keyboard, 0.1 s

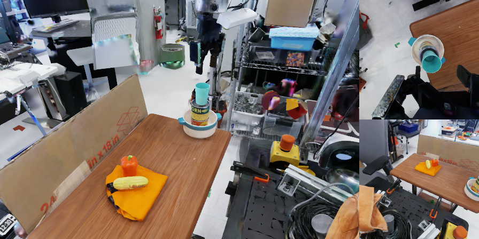R 83 282 704, -1 100 1, -67 0 -74, 69. Camera 531, 0 56 83, 100 0 0

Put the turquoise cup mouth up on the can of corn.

> x1
